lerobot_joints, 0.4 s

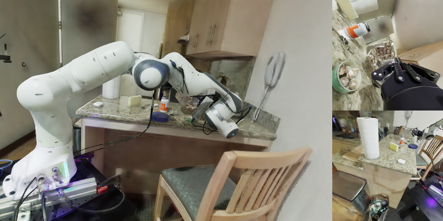R joints -40 57 11 -71 91 82 -16, 747 -152 143, 45 86 25, 22 -38 90, 5. Camera -199 -658 336, 75 60 -28, 65 -75 15
{"j1.pos": -39.8, "j2.pos": 56.9, "j3.pos": 11.0, "j4.pos": -71.2, "j5.pos": 91.3, "j6.pos": 81.7, "j7.pos": -16.0, "grip.pos": 5}

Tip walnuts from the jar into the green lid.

{"j1.pos": -32.4, "j2.pos": 37.8, "j3.pos": 4.8, "j4.pos": -82.3, "j5.pos": 80.6, "j6.pos": 95.4, "j7.pos": -16.3, "grip.pos": 0}
